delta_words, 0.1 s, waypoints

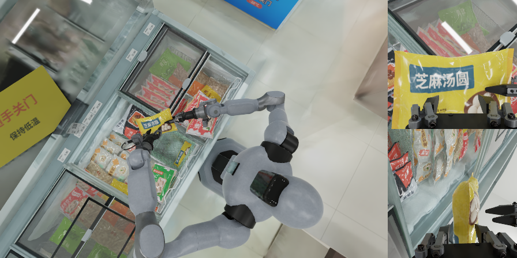R -144 1141 162, -94 26 -20, -12 -84 -53, 40. L -207 1106 111, 9 82 56, 94 -26 23, 63. Camera 1627, 2 99 10, 100 -2 0

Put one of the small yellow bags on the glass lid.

R right 3 up 2 away 20 tipnear 2 cw 3 tipright 1 close 40 L up 7 near 13 tipleft 1 open 1
